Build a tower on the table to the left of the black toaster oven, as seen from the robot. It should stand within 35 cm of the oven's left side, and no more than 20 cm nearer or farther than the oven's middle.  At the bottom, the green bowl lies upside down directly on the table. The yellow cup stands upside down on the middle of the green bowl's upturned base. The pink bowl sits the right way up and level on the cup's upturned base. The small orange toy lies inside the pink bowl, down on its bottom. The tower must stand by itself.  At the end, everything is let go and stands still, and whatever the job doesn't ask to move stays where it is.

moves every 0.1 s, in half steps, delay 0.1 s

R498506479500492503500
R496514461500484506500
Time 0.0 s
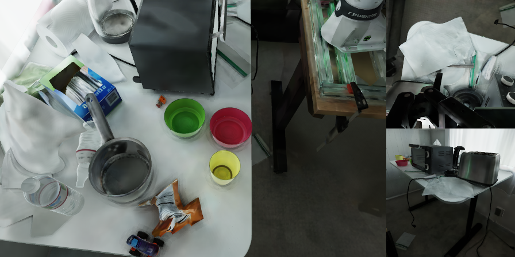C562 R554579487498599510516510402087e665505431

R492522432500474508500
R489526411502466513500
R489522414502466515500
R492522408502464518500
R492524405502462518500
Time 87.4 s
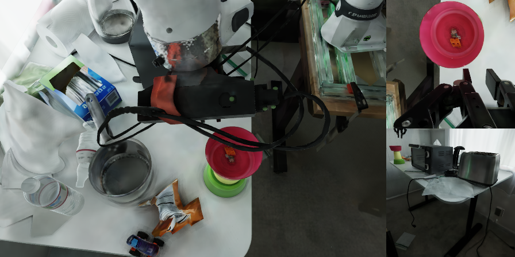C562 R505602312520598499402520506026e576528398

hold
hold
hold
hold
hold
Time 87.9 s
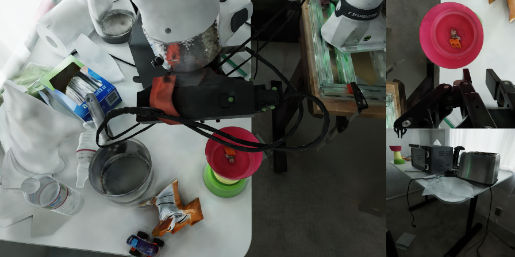C562 R505602312520598499402520506026e576528397

hold
hold
hold
hold
hold
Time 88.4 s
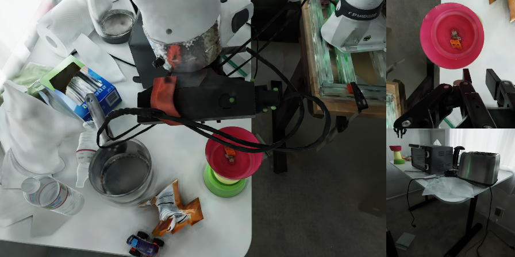C562 R505602312520598499402520506026e576528397

hold
hold
hold
hold
hold
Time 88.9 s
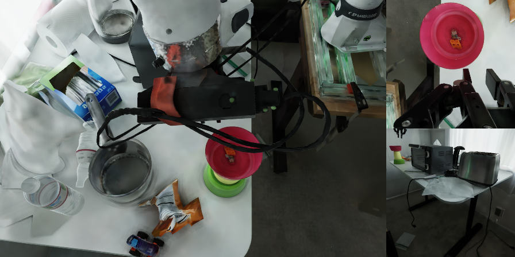C562 R505602312520598499402520506026e576528397

done
